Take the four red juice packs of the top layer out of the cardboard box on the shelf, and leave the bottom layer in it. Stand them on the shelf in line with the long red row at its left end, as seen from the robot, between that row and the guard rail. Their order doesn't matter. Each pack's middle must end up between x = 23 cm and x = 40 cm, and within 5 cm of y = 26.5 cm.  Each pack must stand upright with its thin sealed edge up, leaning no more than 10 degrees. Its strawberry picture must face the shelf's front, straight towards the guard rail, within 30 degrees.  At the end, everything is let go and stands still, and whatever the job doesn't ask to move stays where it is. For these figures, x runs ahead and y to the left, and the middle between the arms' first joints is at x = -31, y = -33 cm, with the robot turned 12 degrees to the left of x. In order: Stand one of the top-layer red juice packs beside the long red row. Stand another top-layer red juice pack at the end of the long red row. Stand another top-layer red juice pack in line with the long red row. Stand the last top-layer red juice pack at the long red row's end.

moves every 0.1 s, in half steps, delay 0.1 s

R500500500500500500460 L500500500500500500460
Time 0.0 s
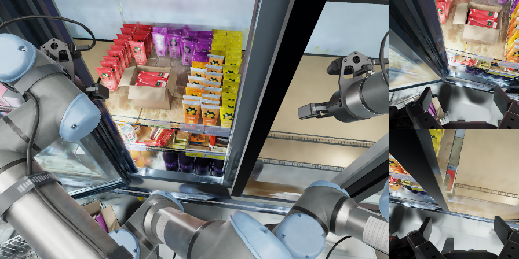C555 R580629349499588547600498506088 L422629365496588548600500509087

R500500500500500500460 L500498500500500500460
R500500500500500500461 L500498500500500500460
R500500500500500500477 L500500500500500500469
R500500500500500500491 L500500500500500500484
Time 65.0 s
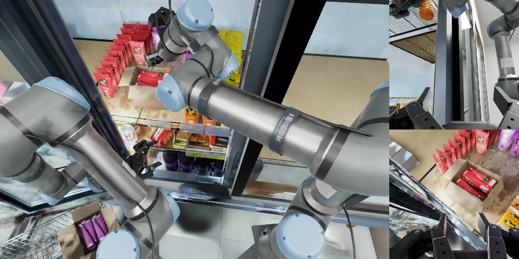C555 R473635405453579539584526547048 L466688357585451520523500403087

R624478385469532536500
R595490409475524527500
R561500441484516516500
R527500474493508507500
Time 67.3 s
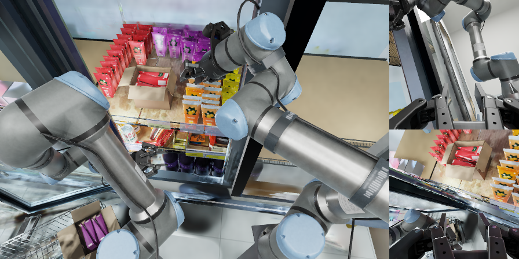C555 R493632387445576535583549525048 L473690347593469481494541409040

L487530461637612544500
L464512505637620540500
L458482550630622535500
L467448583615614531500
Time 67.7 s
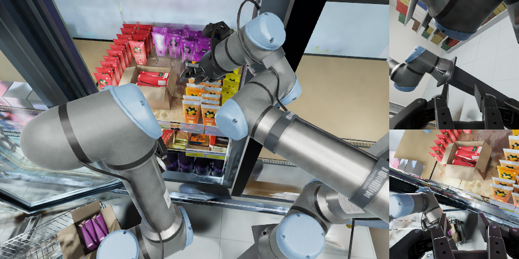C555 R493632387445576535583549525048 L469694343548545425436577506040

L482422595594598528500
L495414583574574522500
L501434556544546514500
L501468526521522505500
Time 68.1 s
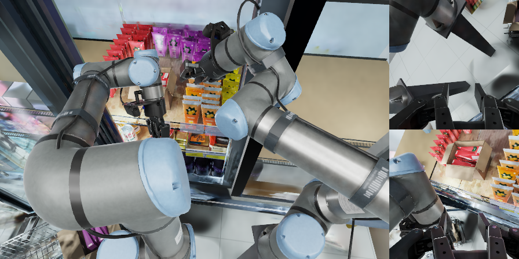C555 R493632387445576535583549525048 L467682357506582442445551566040

L501492508504506501500
hold
hold
hold
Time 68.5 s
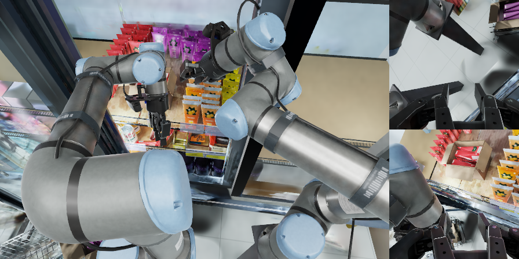C555 R493632387445576535583549525048 L467679359501585447448546572040

hold
L494500517502504500500
L478500559508512501500
L454502621516526502500
L431506679521540503500
L412510721523552505500
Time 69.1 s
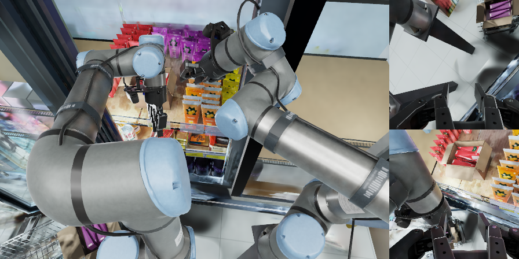C555 R493632387445576535583549525048 L460679377494589454458539582040

L402514749525556507500
L395518758524558511500
L396522750520556515500
L403524725517552518500
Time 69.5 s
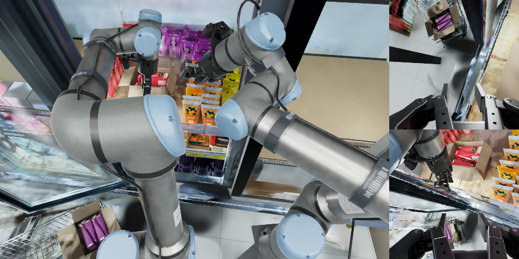C555 R493632387445576535583549525048 L445681416477593471485526595040

L416522691512544517500
L434520644508534513500
L458514590505522509500
L479508539503510506500
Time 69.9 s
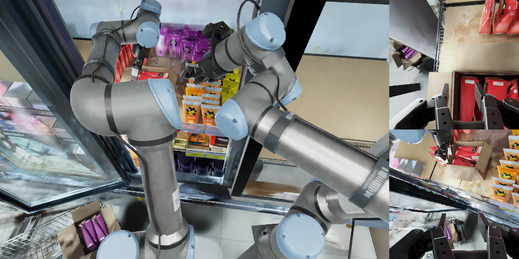C555 R493632387445576535583549525048 L430685451462592487510518598040

L493504511
hold
hold
hold
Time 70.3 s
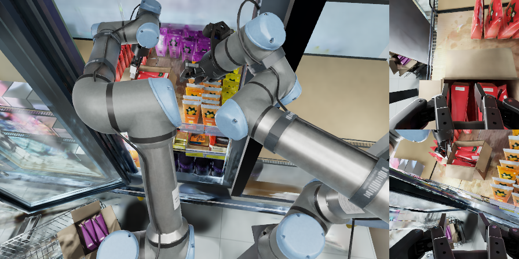C555 R493632387445576535583549525048 L429686452461591488511518598040

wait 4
L501526496499498492500
L502572488497494478500
L502590484496492472500
L499562490498496482500
L500520498
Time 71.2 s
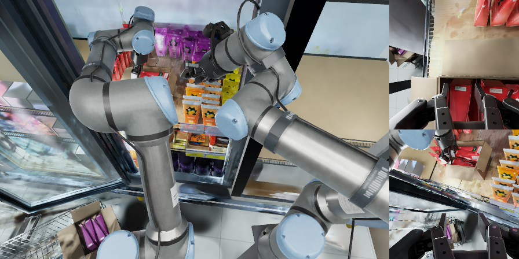C555 R493632387445576535583549525048 L429697450473595486509517598040

L500504498
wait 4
L500502498
L500504498
L500506498
L500506498
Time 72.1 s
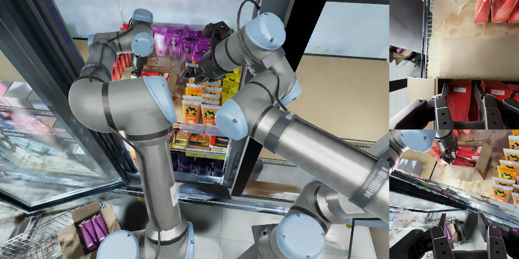C555 R493632387445576535583549525048 L429698450473595486510518598040

L500506498
L500506498
L500508498
L500508498500498500500
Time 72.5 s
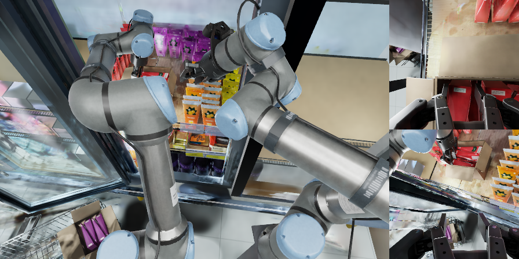C555 R493632387445576535583549525048 L429699450473595486510517598040

L500508498
L500506498
L500508500
L500508498
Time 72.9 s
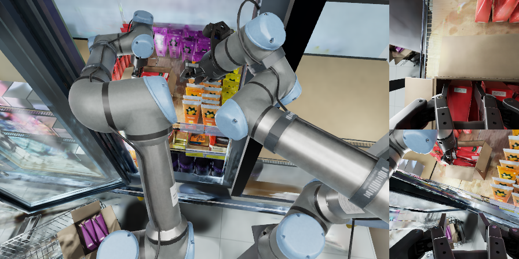C555 R493632387445576535583549525048 L429699450473595486509517598040

L500510498
L500500500
L500500500
L500500502
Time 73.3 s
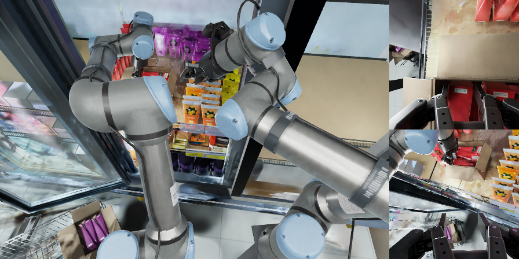C555 R493632387445576535583549525048 L429700450473595486509517598040

hold
hold
hold
L500500502
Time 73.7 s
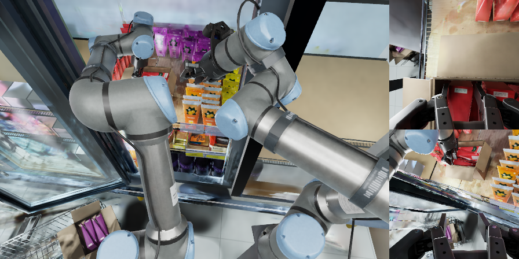C555 R493632387445576535583549525048 L429700450473595485509518598040

L500502502
L500506500
L500506500
L500508498
L500506500
L500508498
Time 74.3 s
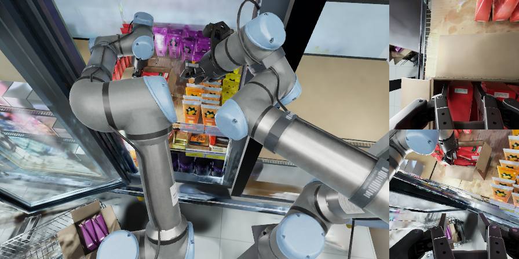C555 R493632387445576535583549525048 L429701450473595486509517598040

L500508498
L500508498
L500506500
L500508500
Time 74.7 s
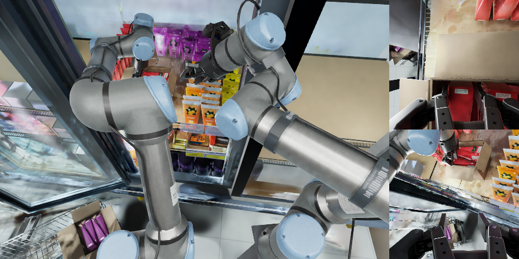C555 R493632387445576535583549525048 L429702450473595486509517598040

L500508498
L500506498
L500506498
hold
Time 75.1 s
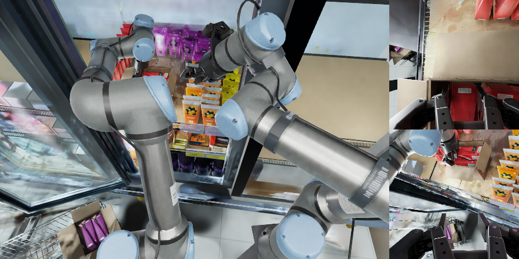C555 R493632387445576535583549525048 L429703450473595486509517598040

hold
hold
hold
L500500498500500500460
L500500498500500500460
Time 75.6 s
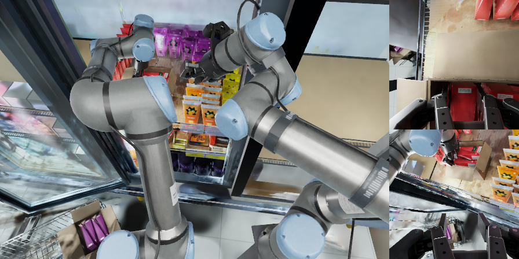C555 R493632387445576535583549525048 L429703450473595486509517598039

L500500498500500500461
L500498500500500500469
L500498500500500500469
L500498500500500500469
L500484500
L500470500
L500434500499500496490
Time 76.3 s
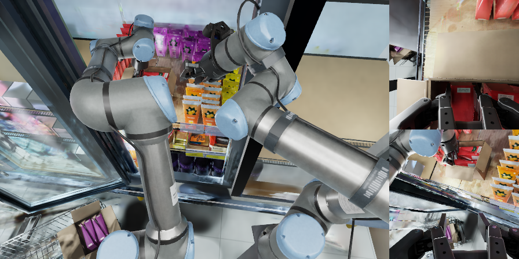C555 R493632387445576535583549525048 L429702450473595485509518598031

L500404502499500492490
L500386502499500490490
L500388502499500490490
L500390502501500490490
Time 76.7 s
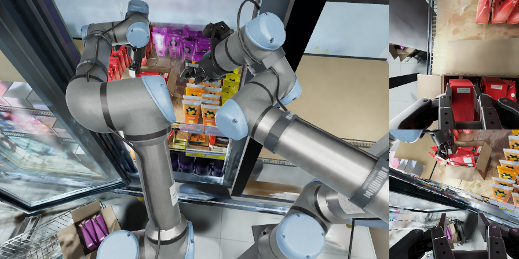C555 R493632387445576535583549525048 L430686450478596483510519598031

L500390500501500490490
L500426500501500494490
L498462500
L498492500
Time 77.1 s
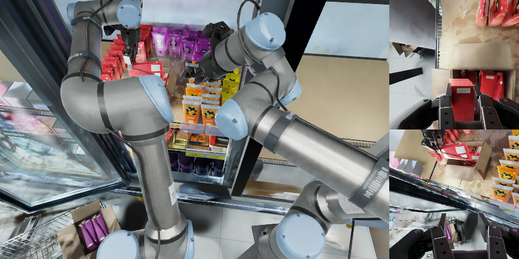C555 R493632387445576535583549525048 L430673450482597483511519598030

L498492500
L498492500
L500494500
L500496500
hold
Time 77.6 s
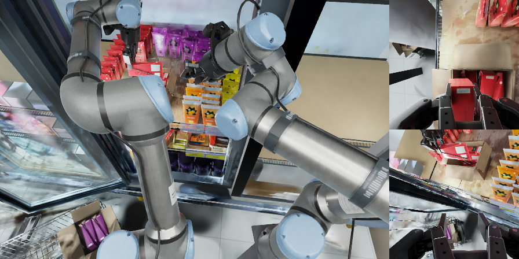C555 R493632387445576535583549525048 L430672450482597484511518598030

hold
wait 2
L515500480494506501490
L552498424482522504490
L593496348467542508490
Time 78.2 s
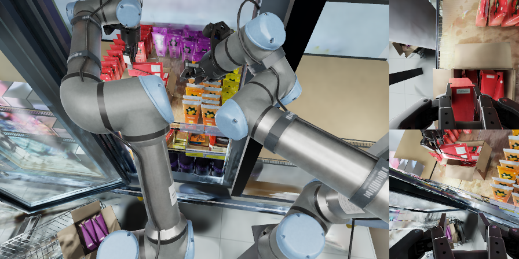C555 R493632387445576535583549525048 L432672446481596481514522596030

L615496287455556510490
L606496264449560511490
L582498283455556510490
L548498346469540508490
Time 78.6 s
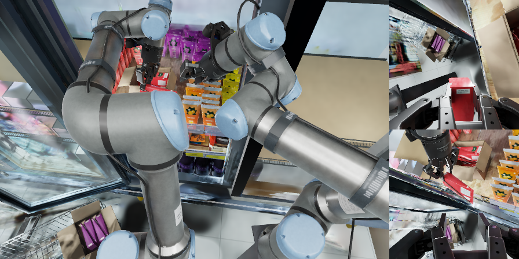C555 R493632387445576535583549525048 L450671412467588466540546579030

L521498427486518504490
L504500481496504503490
hold
hold
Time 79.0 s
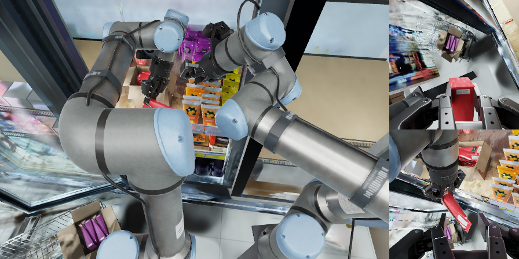C555 R493632387445576535583549525048 L454671398460584462548554569030

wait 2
L495500495502496498490
L480498485509482493490
L459494467519462487490
L443492451530442482490
L434490440539428477490
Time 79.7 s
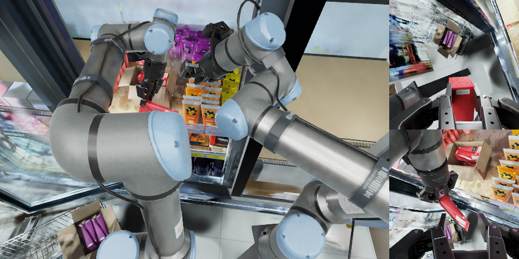C555 R493632387445576535583549525048 L448670393473589464537544582030

L431488435549416473490
L433486434557406470490
L439486439563400469490
L443486447566398469490
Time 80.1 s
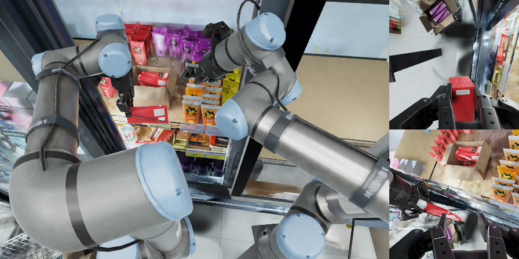C555 R493632387445576535583549525048 L437668383501599485496515599030

L448484455567402471490
L453484462567408473490
L458484471568416477490
L461486479566424479490
